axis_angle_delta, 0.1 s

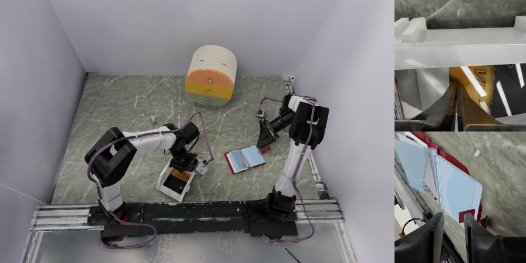R 289 -303 37, -27 74 -61, 21 -58 -79, 23. L 174 47 26, -29 -31 -91, -86 49 11, 0. Camera -175 35 938, 51 -5 -86, -3 -100 4

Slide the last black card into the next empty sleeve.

right position: 0.0 0.0 0.0; rotation: -0.34 -0.91 0.22 0.1; gripper: 2.4
left position: 0.3 -0.9 0.4; rotation: -0.83 -0.55 -0.14 3.6
